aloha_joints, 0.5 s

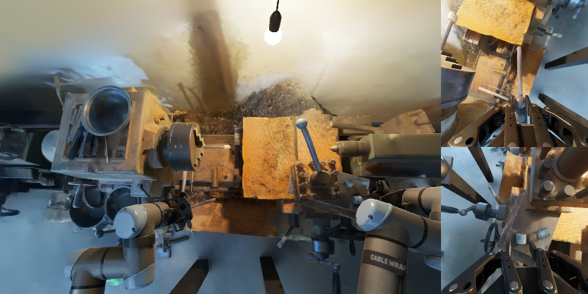R joints -117 -104 -89 -83 100 -122, 458 -580 217, -1 20 -98, 100 7 0, 43. L joints -89 -88 -107 -73 80 77, 479 77 229, 4 -17 -98, -97 -23 1, 25. Camera 506 -167 1050, 24 11 -97, -7 -99 -13
[-1.554, -1.544, -1.859, -1.276, 1.399, 1.345, 0.28, -2.040, -1.821, -1.551, -1.446, 1.745, -2.125, 0.49]

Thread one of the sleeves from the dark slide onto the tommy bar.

[-1.931, -1.741, -1.397, -1.517, 1.429, 1.160, 0.00, -2.040, -1.821, -1.551, -1.447, 1.745, -2.125, 0.49]
